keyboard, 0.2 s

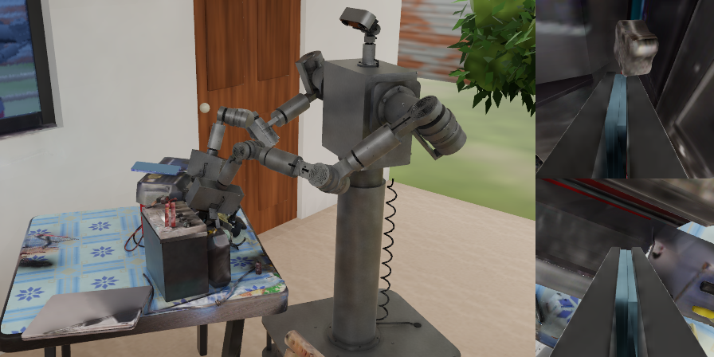R -215 732 1810, -25 94 -25, -70 0 71, 0. L -208 764 1702, -47 87 17, -82 -36 -44, 0. Camera 956, 0 34 94, 100 0 0

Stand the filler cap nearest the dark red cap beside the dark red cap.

L> d1 s2
